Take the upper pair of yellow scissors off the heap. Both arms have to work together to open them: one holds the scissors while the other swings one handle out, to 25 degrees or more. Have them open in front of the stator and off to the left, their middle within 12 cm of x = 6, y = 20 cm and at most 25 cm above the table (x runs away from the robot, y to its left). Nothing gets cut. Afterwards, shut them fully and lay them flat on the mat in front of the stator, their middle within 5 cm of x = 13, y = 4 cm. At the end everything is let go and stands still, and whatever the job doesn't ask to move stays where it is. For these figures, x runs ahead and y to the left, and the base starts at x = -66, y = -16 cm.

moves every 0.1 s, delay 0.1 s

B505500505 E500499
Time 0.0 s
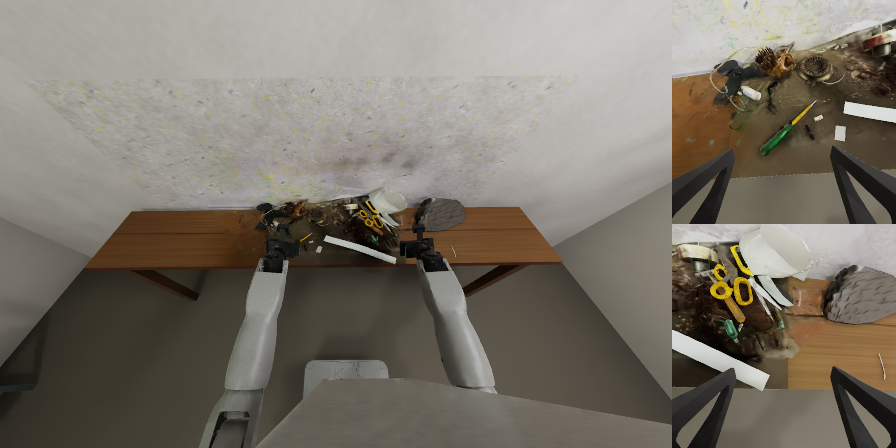C553 R585685363506562578599487503089e579655212 L444683362494560580599513497089e450655210 E500553

R498498501 L499502498 B510501506
R498498501 L499503498 B515501507
R499498500 L500502499 B518501507
L499502499 B519502507
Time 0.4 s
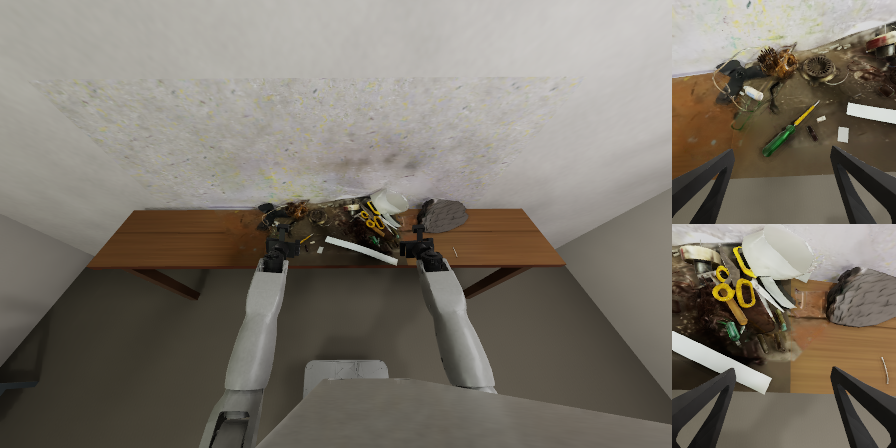C553 R586682364505562578599487503089e581651212 L445679362494560580599513498089e452651210 E500553

B519502507
B519503507
B519503507
B519503507
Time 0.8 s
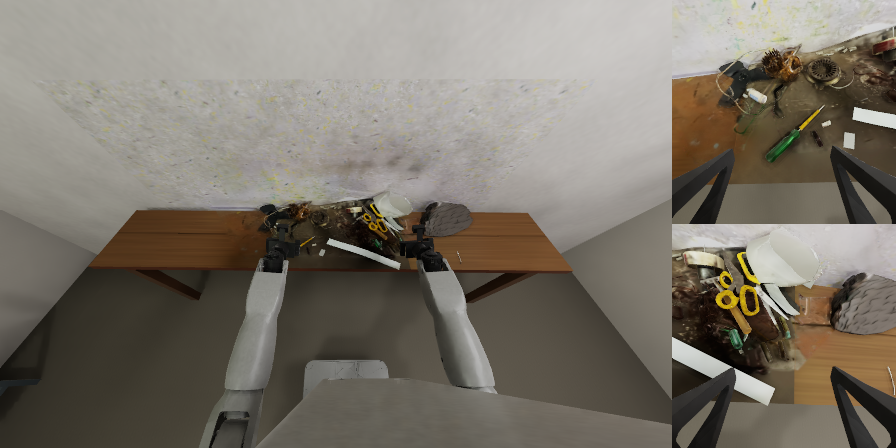C553 R584684364506562578599487502089e577653213 L443681364495560580599513496089e448653212 E500553

B519502507
B519502507
B519502508
B519503508
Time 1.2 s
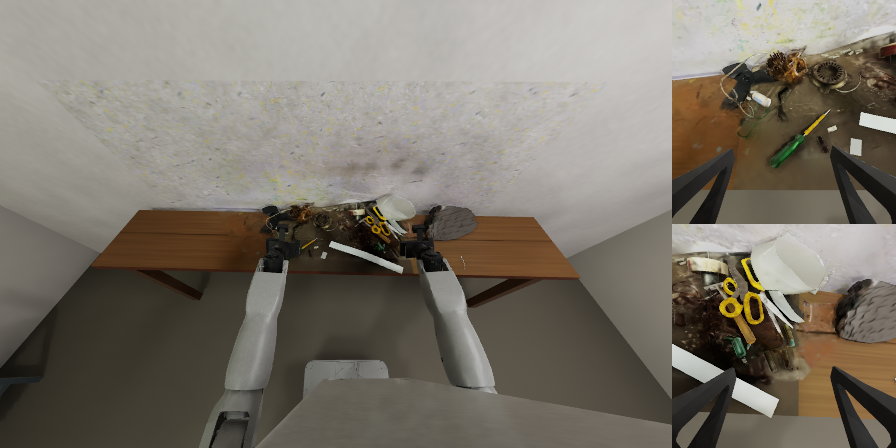C553 R584683364505562578599487504089e579653213 L443680363494560580599513498089e450652210 E500553

B520503508
B520503507
B520502507
B519502507
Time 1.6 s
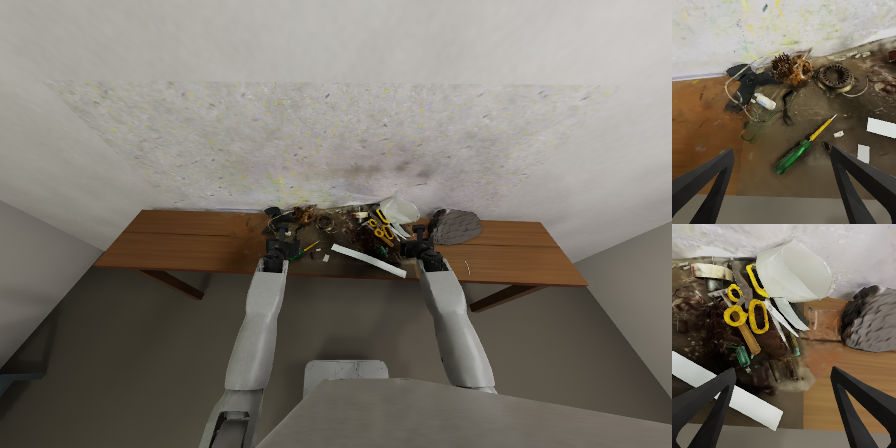C553 R582683359507562578599487502089e574652208 L441680359495560580599513496089e446652207 E500553

B519502507
B519503507
B519503507
B519503507
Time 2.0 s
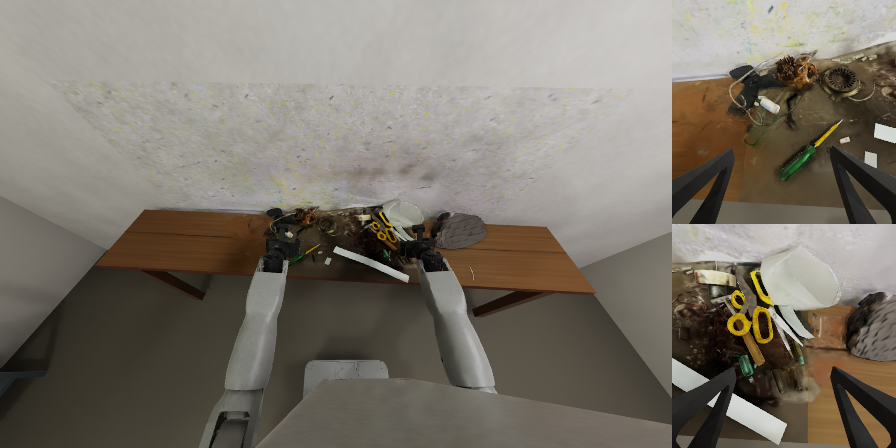C553 R584680364506562578599487503089e578649212 L443677363494560580599513497089e449649211 E500553

B519502507
B519502507
B519502508
B520503508
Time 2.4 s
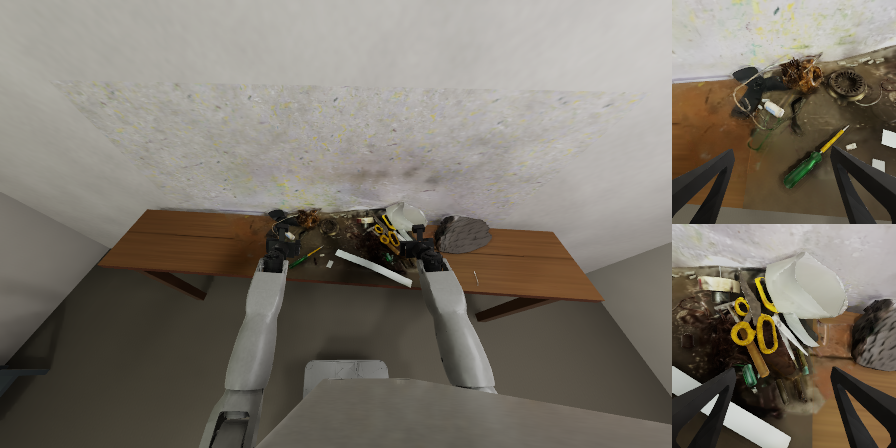C553 R583682363507562578599487502089e576652212 L442679363495560580599513496089e447651211 E500553

B520503507
B520503507
B519502507
B519502507
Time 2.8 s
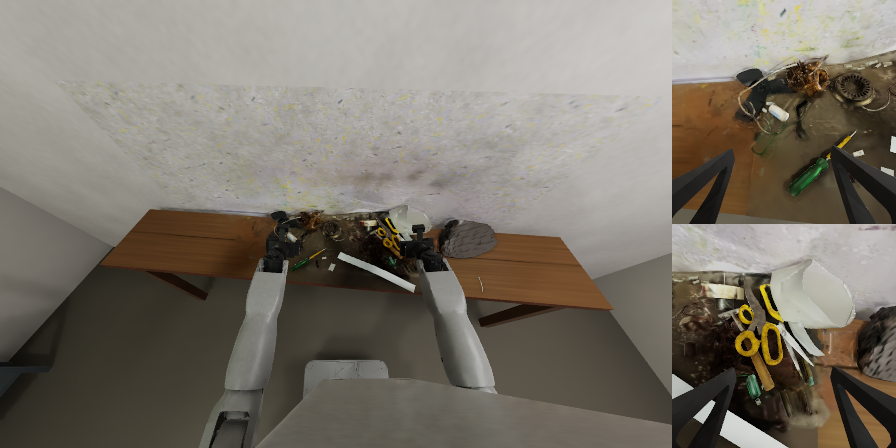C553 R581684363506562578599487503089e575654212 L441681362495560580599513497089e446653210 E500553

B519502507
B519503508
B519503508
B519503507
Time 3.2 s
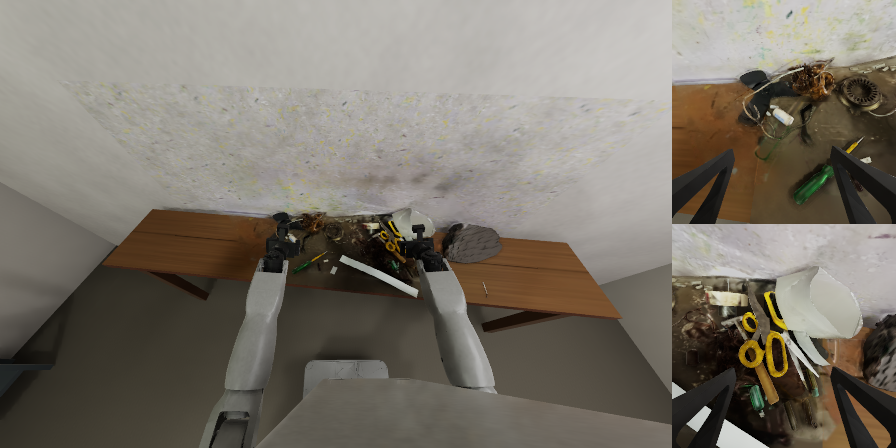C552 R584683367505562578599487504089e579652216 L443680365494560580599513498089e450652213 E500553

B520502507
B520502507
B520502507
B519502507
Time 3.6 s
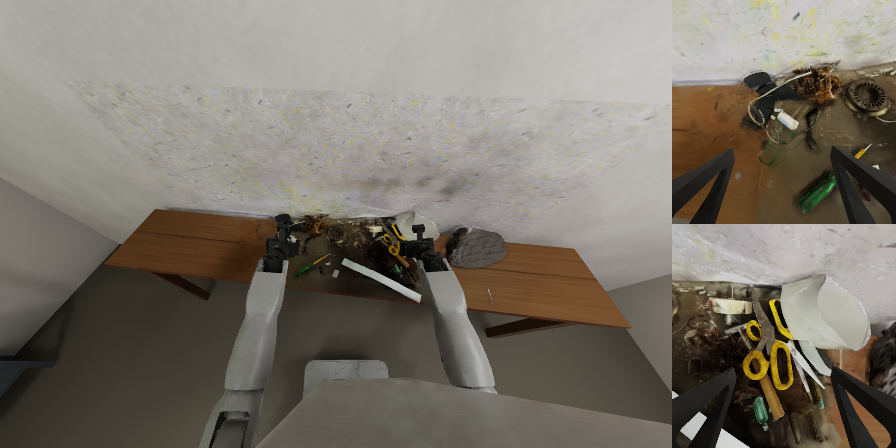C553 R583683366506562578599487503089e577652215 L442680365494560580599513497089e448652213 E500553

B519503507
B519503507
B519503508
B520502507
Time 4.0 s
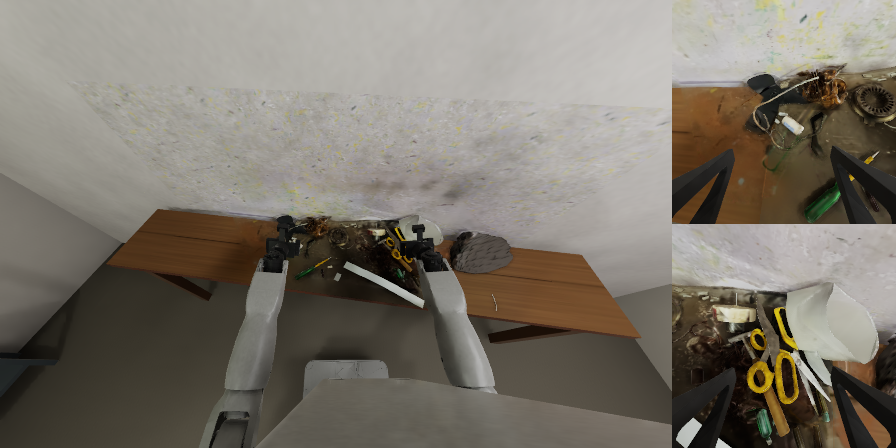C553 R583682363506562578599487503089e576651212 L442679363495560580599513497089e447651211 E500553

B520502507
B520502508
B519502507
B519503507
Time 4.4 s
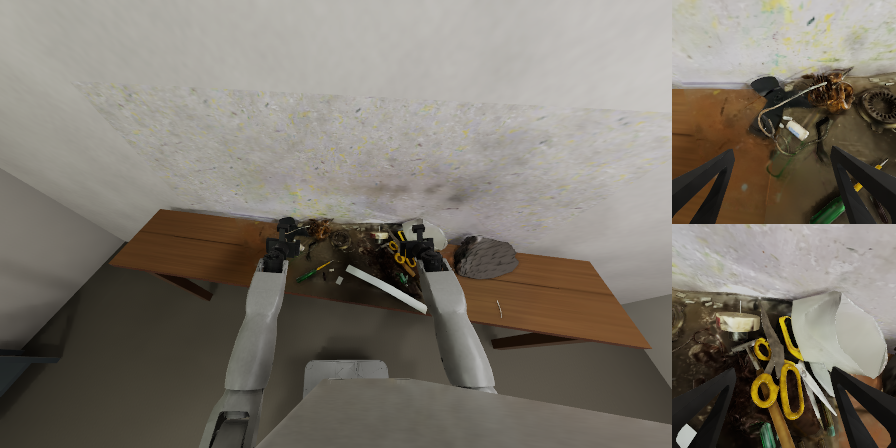C553 R585683362506562578599487502089e577653211 L444680362495560580599513496089e448652210 E500553

B519503507
B519503507
B519502508
B519502508
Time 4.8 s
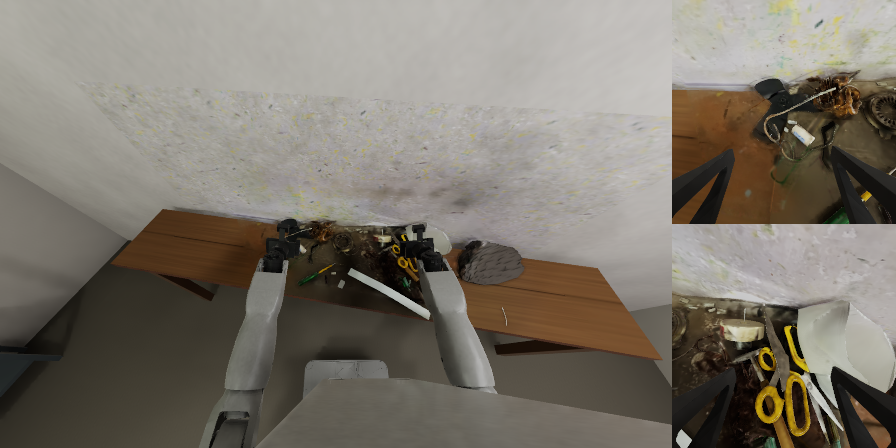C553 R581682362506562578599487503089e575652211 L441680362495560580599513497089e446652209 E500553

B519502507
B520502507
B520502507
B520502507
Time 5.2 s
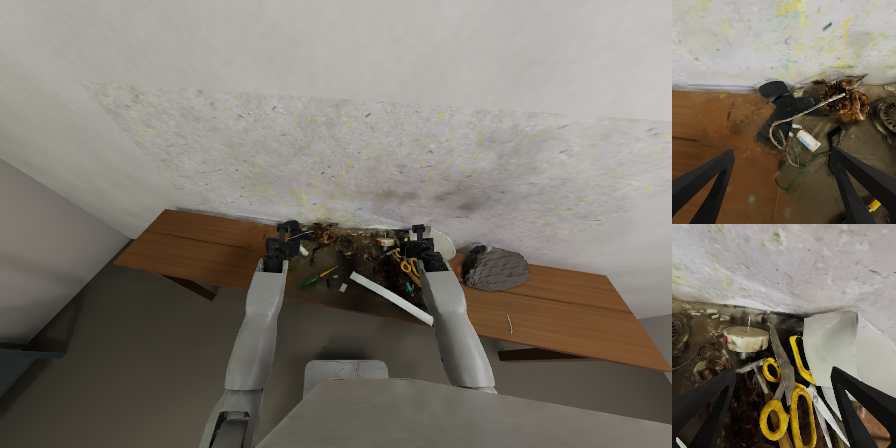C553 R584683362506562578599487502089e577652211 L444680363495560580599513496089e448652210 E500553

B520503507
B519503508
B514502505
B509501503
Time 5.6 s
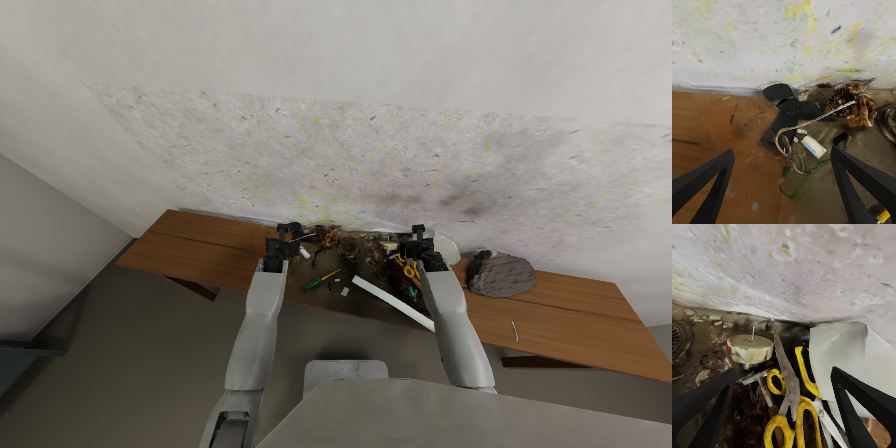C553 R585682364506562578599487503089e578652213 L444680363495560580599513497089e449652211 E500553

hold
hold
hold
hold
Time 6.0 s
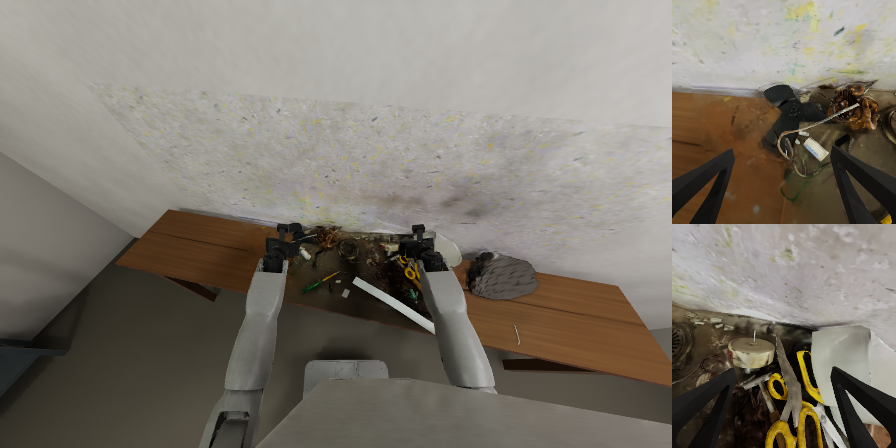C553 R584682361506562578599487502089e577651209 L443679361495560580599513496089e448651209 E500553

R502505497499500501460
R506509494497500502460
R514521486494500504460
R522531479491501505470
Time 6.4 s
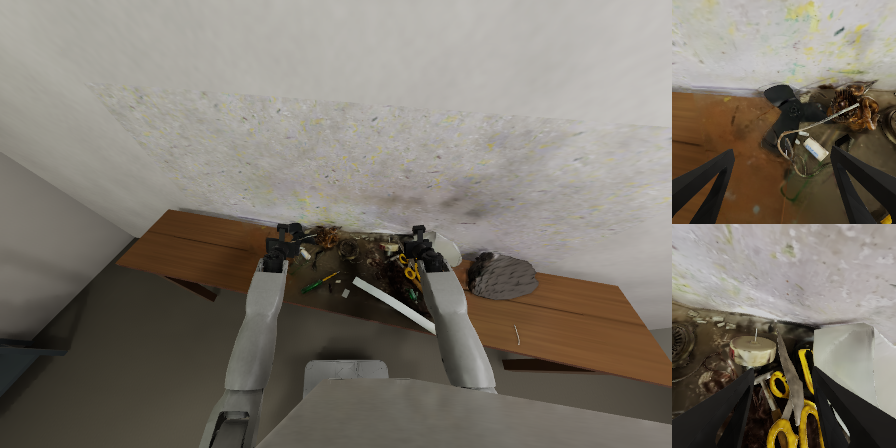C553 R584683360505563578599489503054e577651209 L443679361495560580599513496089e448651209 E500553

R531543470487501506486
R534549465486500508500
R534546467487500508500
R533542469487501506500
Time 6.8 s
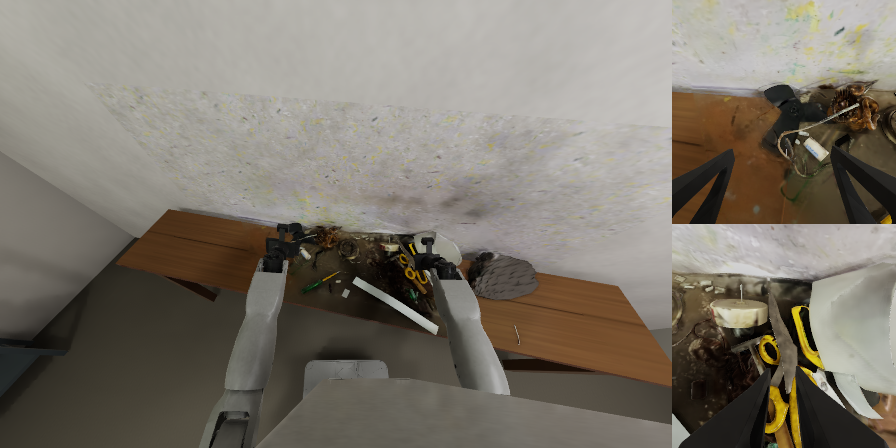C553 R595700348496575566600502504023e583651205 L443679361495560580599513496089e448651209 E500553

R524533476490501505500
R518526482492500504500
R512518488495500503500
R510511492497500502500
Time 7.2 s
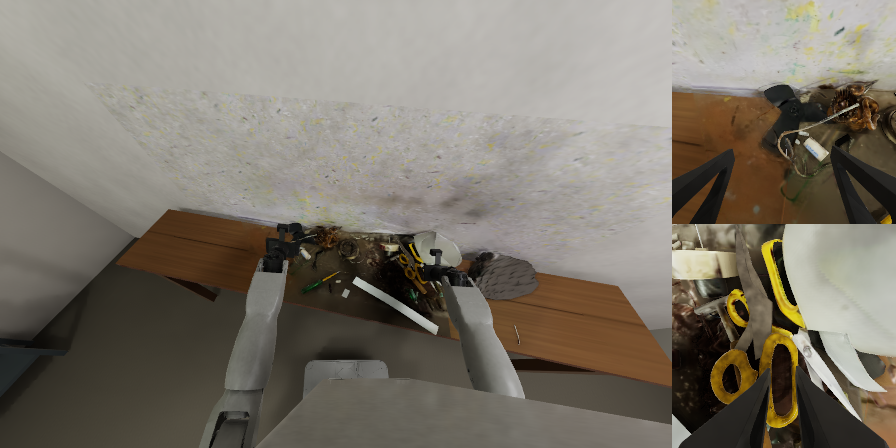C553 R603713339491583555600509502023e589650204 L443679361495560580599513496089e448651209 E500553

R505505496e509498499
R503501498e507498500
R503500500
hold
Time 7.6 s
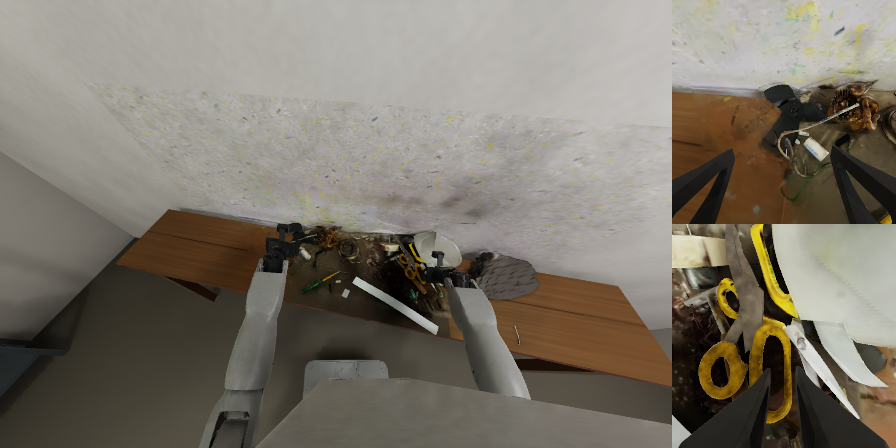C553 R605714338490584554599511502023e592649204 L443679361495560580599513496089e448651209 E500553

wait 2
R501504499499500499500
R502508498499500498500
R502511499
R502511501
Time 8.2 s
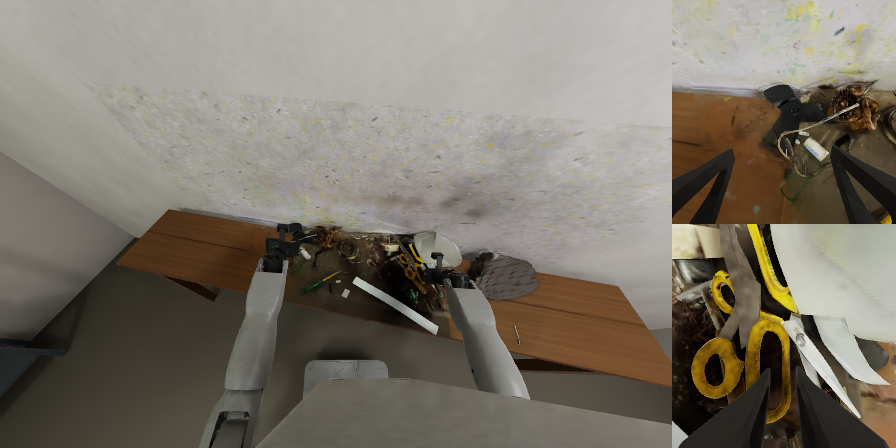C553 R605717337491585552599510502023e592649204 L443679361495560580599513496089e448651209 E500553

R501510502
R499507504
R499503504500500499476
R499500503500500499476
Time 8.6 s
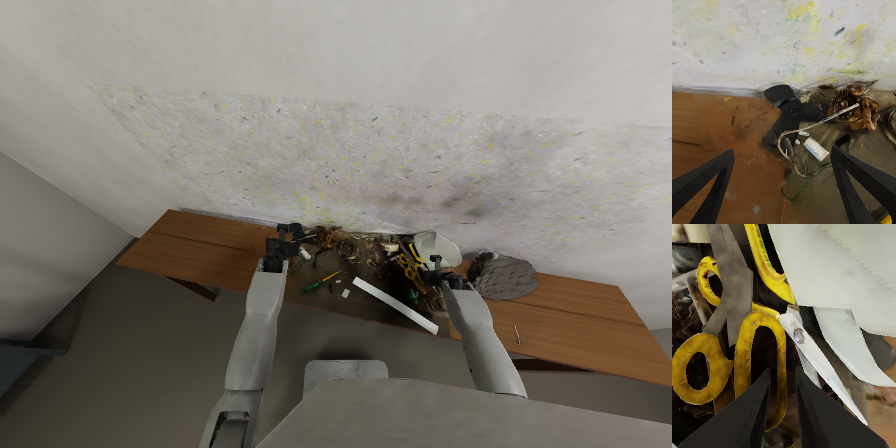C553 R606721337491585552600509502017e592649204 L443679361495560580599513496089e448651209 E500553

R500499502500500500489
R499499502501500500489e504499500
R500498502501500500489
hold
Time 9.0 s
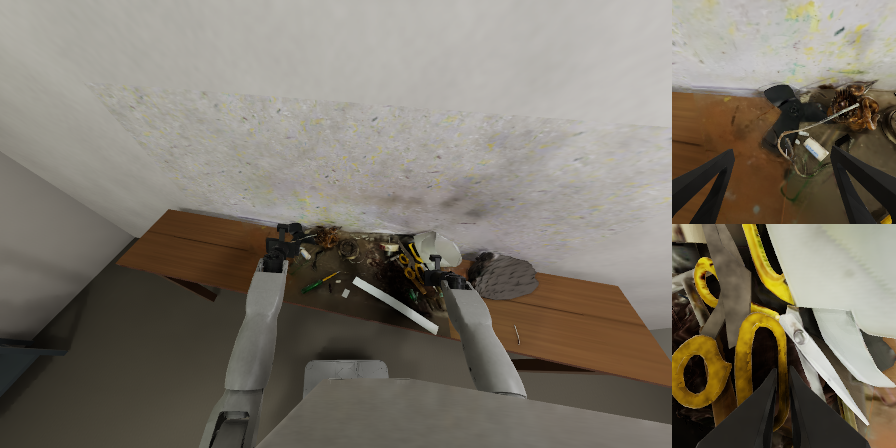C553 R606721337492585552600508501011e592649205 L443679361495560580599513496089e448651209 E500553

hold
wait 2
R499495499 L502500497
R500490498 L503501494500501500500
R500475495503500500490 L507505485500502499500
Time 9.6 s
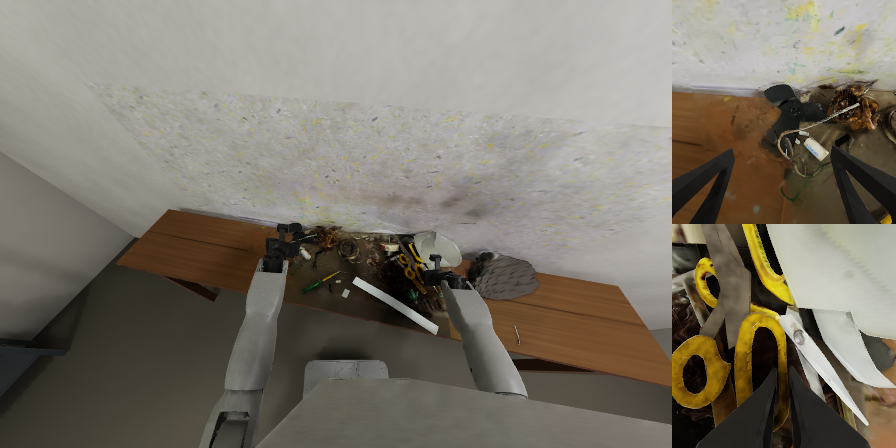C553 R606720337492585552600508502011e592649204 L443679360495560579599513496089e448651208 E500553

R501464493504500500490 L510506478501503498500
R498459489505501500490 L514509469501505497500
R492460488505501499490 L518513461501506497500
R470471489504495499490 L519514455501507497500
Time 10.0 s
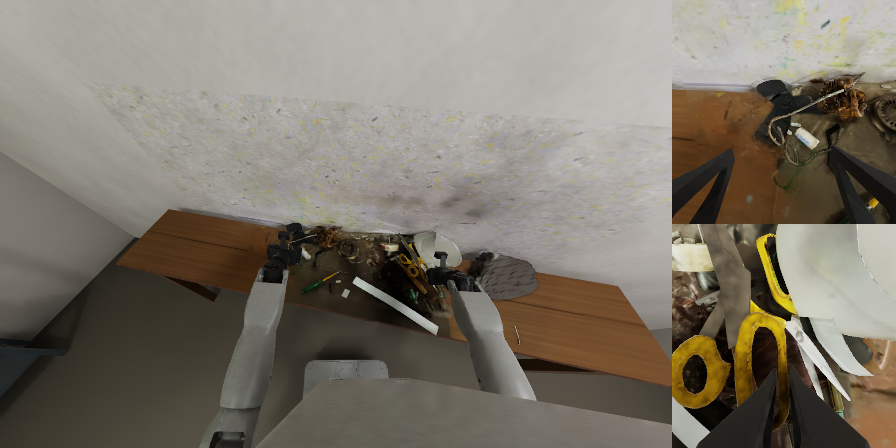C553 R605709335492583556600508502011e593648198 L446681354499559580599511493089e447651201 E500553

R451484489502490499490e507496483 L521515452501508496500
R438498490500487499490e508496489 L521515451501508496500
R441503492500487498490 L520515451501507496500
R446505495501488497490 L521515451501507496500
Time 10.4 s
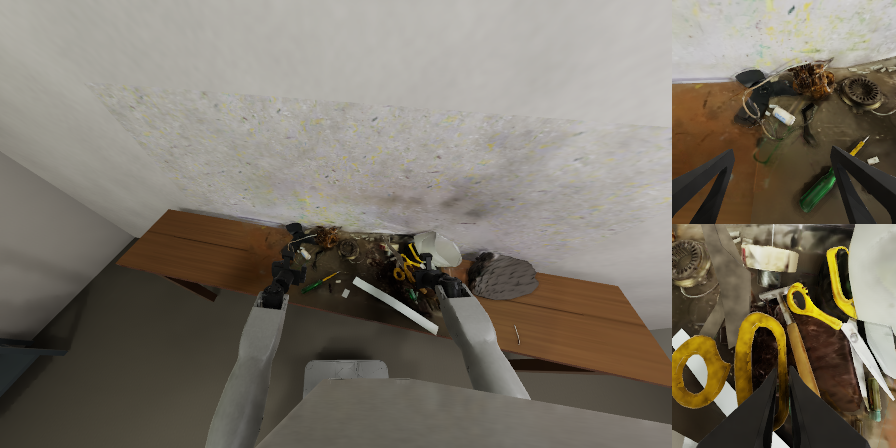C553 R583703330484581556598508517011e593647191 L455687334511556582598506482089e444647181 E500553

R442504498501488497490 L523515452501508496500
R439504499501488497490 L524516454501509496500
R439503501501488498490 L525517456501509496500
R440504501501488498490 L526517462500505497500
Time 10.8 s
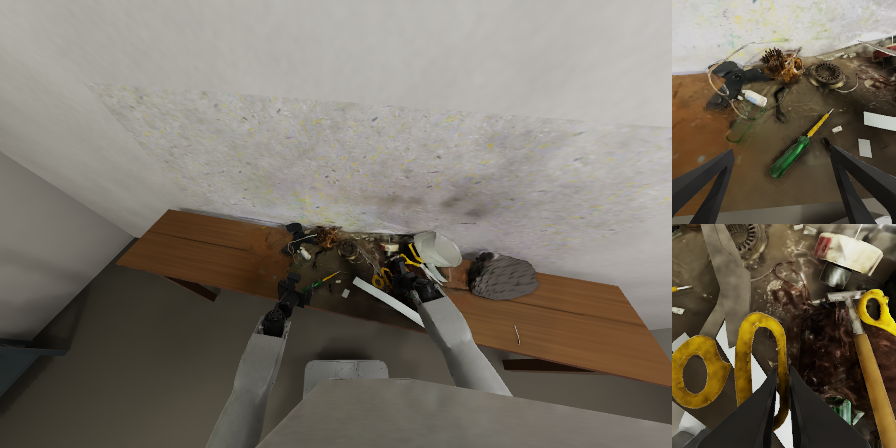C553 R559706327477582552594504535011e592648193 L464692317524553581596502471089e442642167 E500553

R439505501502489498490 L527518468
R437504501502488499490 L527517479
R436504500501488499490e489504522 L528516488
R438503501501488498490 L521512495
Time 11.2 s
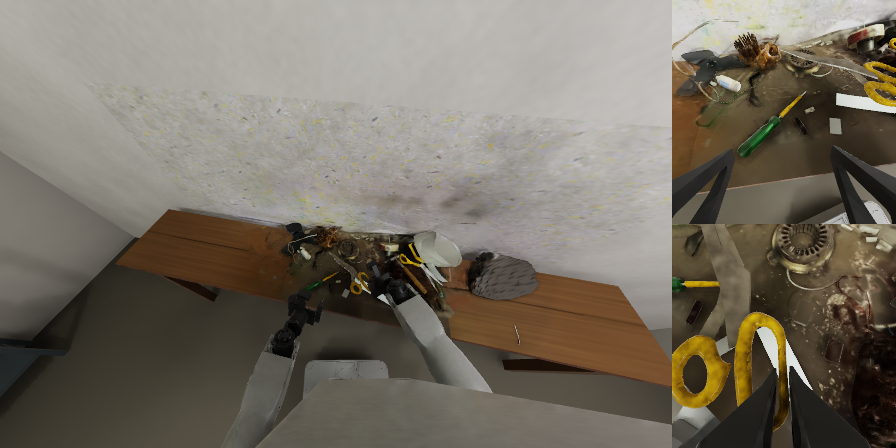C553 R533711325470583548586501551011e588649198 L475700305528553580594500467089e444638159 E500553

R441502504502489498490 L517508498
R447502504502491498490 L511505500
R452501504501492499490 L507502501
R461500504501493500490 L503500501
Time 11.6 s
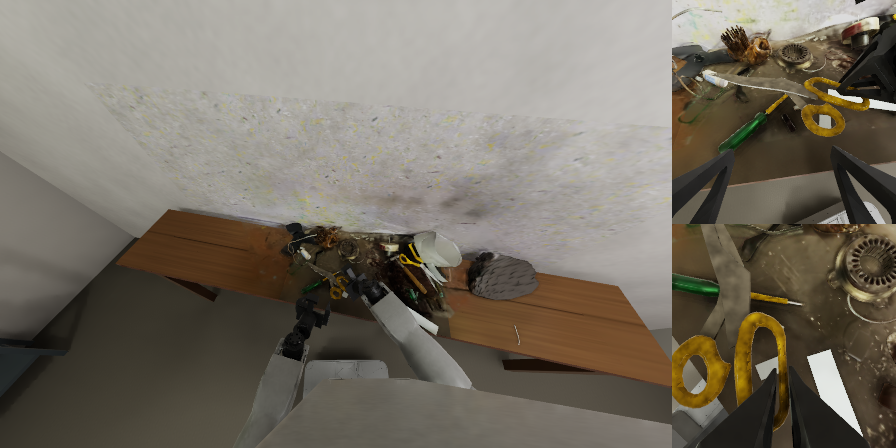C553 R513714323466583543578499563011e583651206 L481703304528554580594499467089e448639159 E500553

R469499505501495500490
R480498505501497499490 L501499501
R487497504 L502499501
R494497503
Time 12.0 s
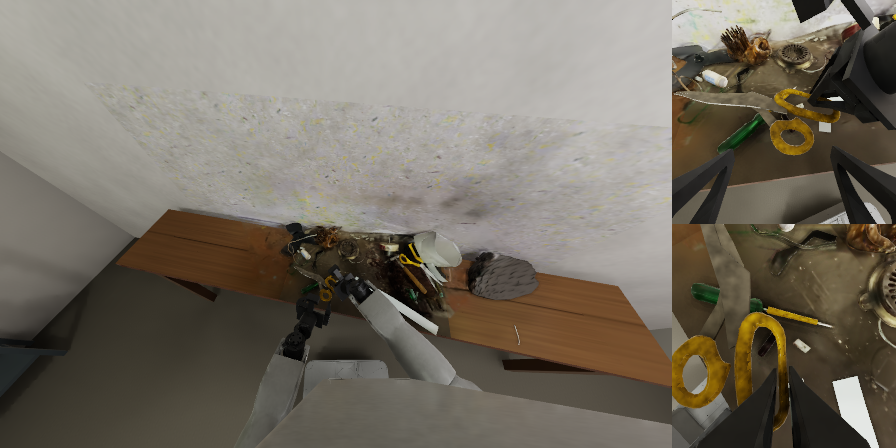C553 R500715323463584540572498570011e578651211 L481703304528553580595499468089e448639159 E500553

R497497502
R498498502
R499497502
R499497502
R498497502
R498497502
R498498501
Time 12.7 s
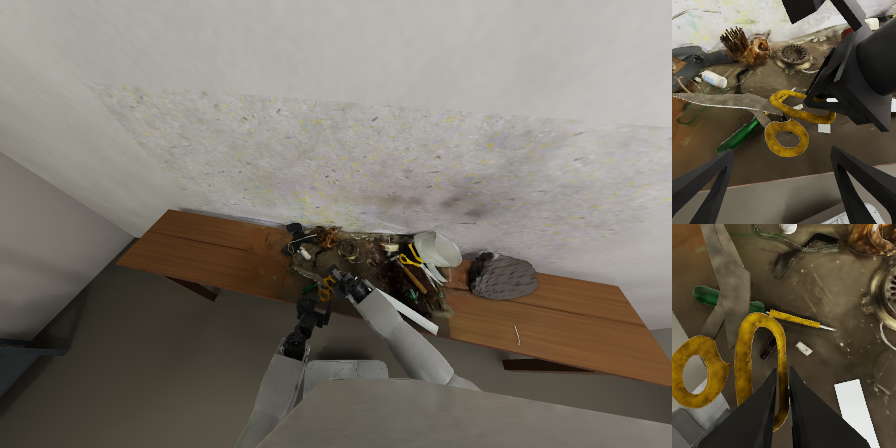C553 R499715323463584540572498570011e578651212 L482703304528553580595499468089e449639159 E500553

R500498501
hold
hold
hold
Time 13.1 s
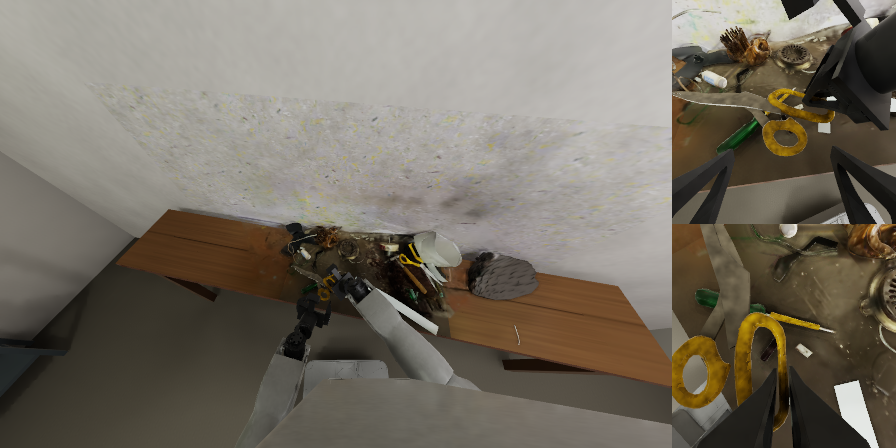C553 R498714324463584540572498570011e577651212 L482703304528553580595499468089e449639159 E500553

hold
L501504503500501500491
L502508505500501500491
L503513510500501500495
L505515512500501499500
L506517513500502499500
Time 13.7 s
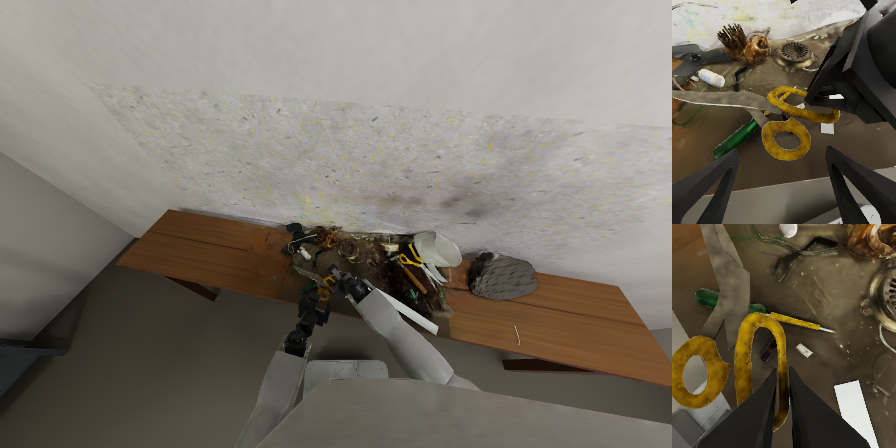C553 R498714324463584540572498570011e577651212 L482707306528553580594500467080e449641162 E500553

L507516513
L505512510500501499500
L504508507
L502504503500501499474
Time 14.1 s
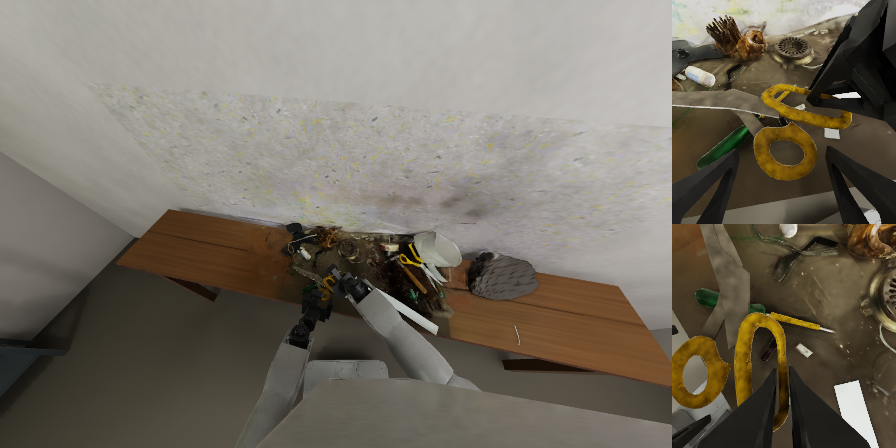C553 R498714324463584540572498570011e577651212 L484713311530553580594499466080e450643168 E500553

L501502501499501499474
L501500500500500499487
L500499500500500500495
L499499500500500500495
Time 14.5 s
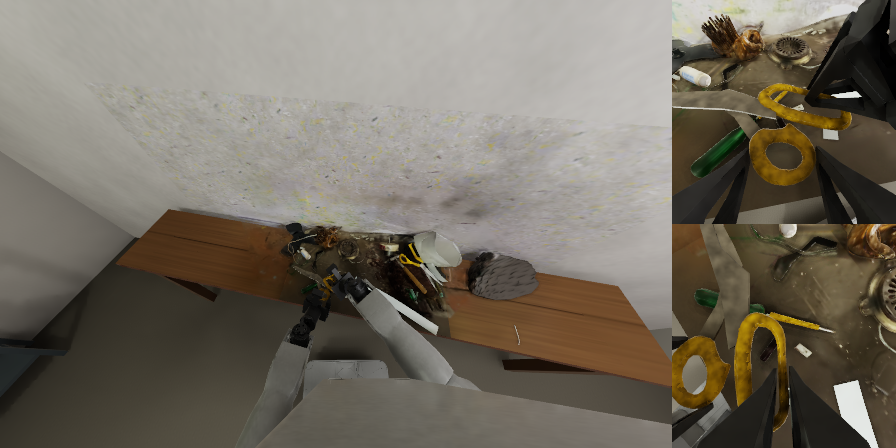C553 R498714324463584541572498570011e577651212 L485714311531553579593498464060e450644169 E500553

L499500500500500500495
L496500498500505500505
L493500496500510500500
L486500495500518500500
L486500496500515500500
L483499496501518500500
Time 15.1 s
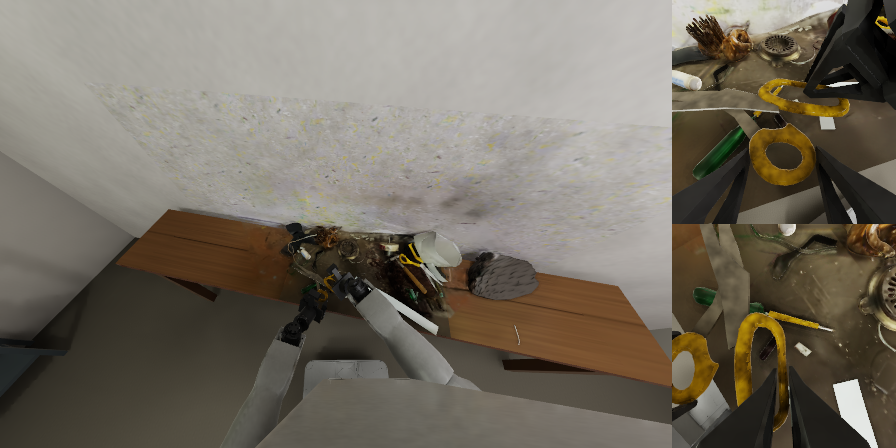C553 R499714324464584540572498569011e578651212 L483714310540553575589498454060e443643170 E500553

L487500497501513500500
L482499497501520501500
L479499498501524501500
L483498499501520501500
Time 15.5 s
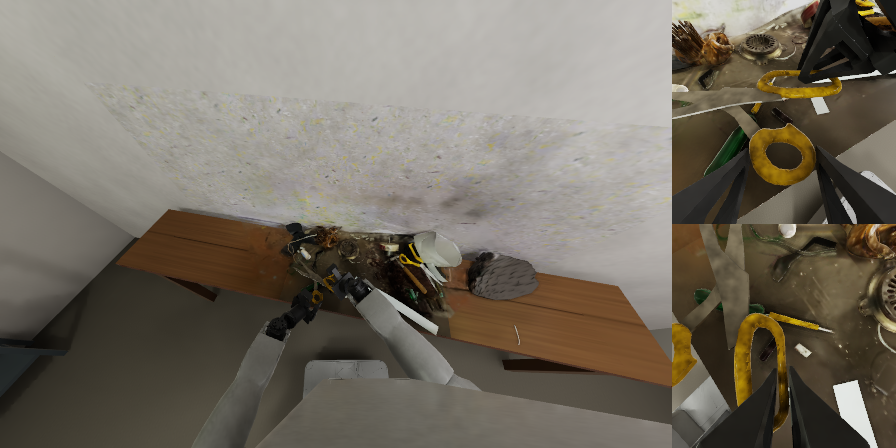C553 R499714324463584541572498569011e578651212 L476714308559552562574497433060e428642176 E500553

L486498501500514501500
L491498503501510500500
R501502499 L495500500500507500500
L497499500500504500500
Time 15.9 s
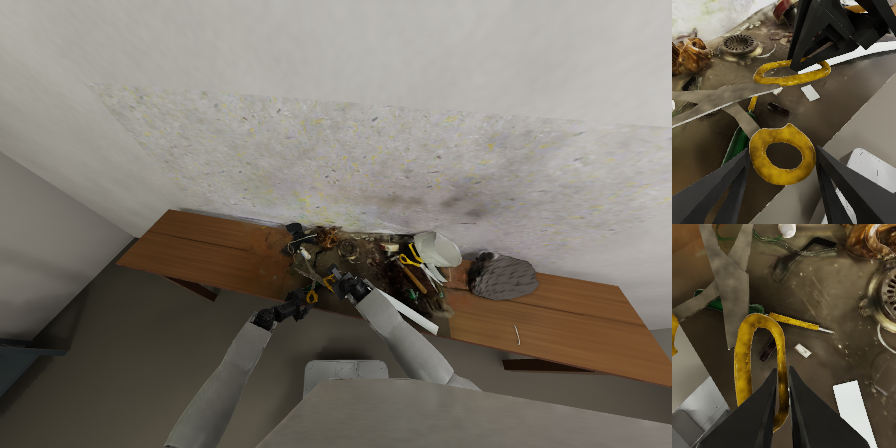C553 R498714324463584541572498569011e578651212 L472714308569552551560498420060e417640183 E500553

hold
hold
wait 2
L504499500500496500500
L507499500500492500500
